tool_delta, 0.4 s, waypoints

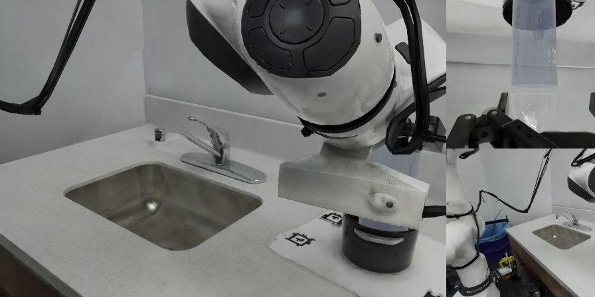R 201 166 502, 46 46 76, -85 1 52, 87. Camera 530, 0 33 94, 100 0 0

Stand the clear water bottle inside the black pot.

R498497491500502501501
